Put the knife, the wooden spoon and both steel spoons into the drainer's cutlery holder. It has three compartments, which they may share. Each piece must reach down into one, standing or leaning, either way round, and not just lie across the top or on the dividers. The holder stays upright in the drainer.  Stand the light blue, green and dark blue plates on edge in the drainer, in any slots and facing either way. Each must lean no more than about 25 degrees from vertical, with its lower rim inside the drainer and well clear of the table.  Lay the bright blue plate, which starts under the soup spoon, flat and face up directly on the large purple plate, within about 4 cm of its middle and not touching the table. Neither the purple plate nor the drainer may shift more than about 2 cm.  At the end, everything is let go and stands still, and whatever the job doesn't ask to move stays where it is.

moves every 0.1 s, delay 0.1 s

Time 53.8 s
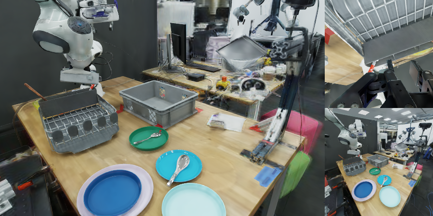C526 R399574469463573557407475472032e382454352

R538505485488514500500
R540507485488514499500
R542508484487515499500
R538508486488514499500
R539509486487514499500
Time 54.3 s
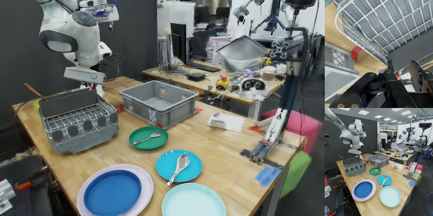C526 R414577463473581553404472495032e383453351

R541512486487515499500
R537512488488514499500
R539516488488515499500
R541520488487515499500
R538521491488513499500
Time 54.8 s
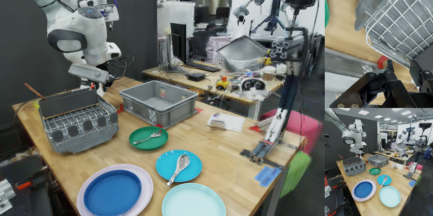C526 R427579456483588545406472517032e385454350

R540524493487514499500
R542526495487516499500
R538524499488514499500
R538528500488514499500
R539531500487515499500
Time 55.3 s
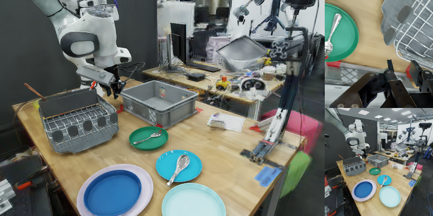C526 R440585449490593535411476540032e389456353

R534529501488513499500
R534534500487514499500
R534538500486514499500
R531537500487513499500
R532540499486513499500
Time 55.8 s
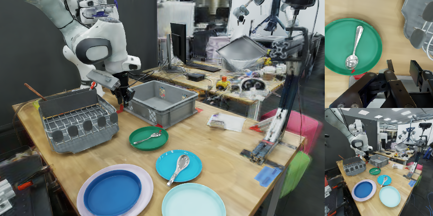C526 R451594445495597523422482559032e394460360

R532540499486513499500
R531539499487513499500
R525530502490509498500
R522527502490507498500
R520523502491506498500
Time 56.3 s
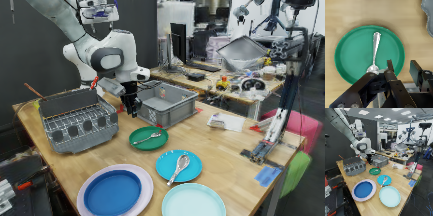C526 R459606443497599513433489573032e398467369

R519521501491505498500
R518519501491504498500
R517518501492503498500
R515516501492503498500
R514515501493502498500
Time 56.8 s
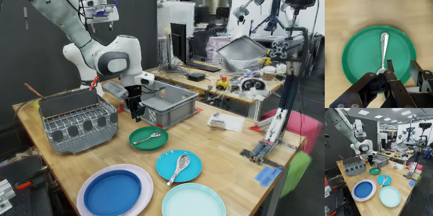C526 R463611442497600507439492579032e400471373

R514515501493502497500
R514515501493502497500
R513513501493501497500
R511511502494500498500
R509509502495499498500
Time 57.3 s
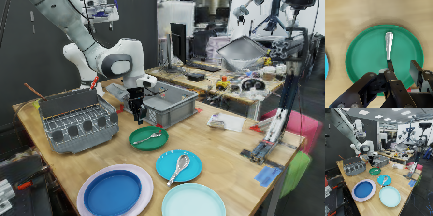C526 R465613441497600505443495582032e401474375

R509507502495499498500
R508507502495499498500
R508507502495499498500
R507507502496499498500
R505506502497499498500
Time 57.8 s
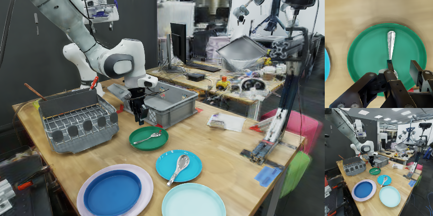C526 R466614441498600501442498582032e401475377

R503504501
hold
hold
R499497499
R499497498
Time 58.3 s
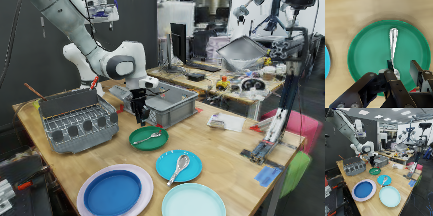C526 R467616442500600499442500581032e401477379

R498497498
R498497499
R498497499
R498497499
R498497499
R498498498
R498498498
R498500498
R498500498
R498501498
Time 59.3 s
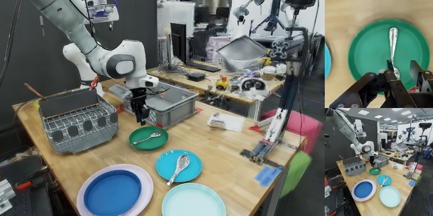C526 R467615442499600499442500581032e401477378

hold
hold
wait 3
R495513497
R490527493
R488532491
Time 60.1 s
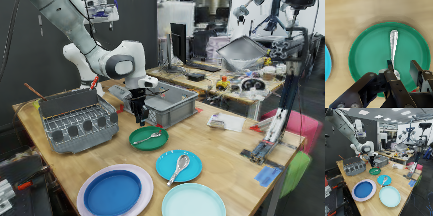C526 R466616441499600499442500581032e401477378

R488539491
R491540492
R495535495
R499533498
R501529501
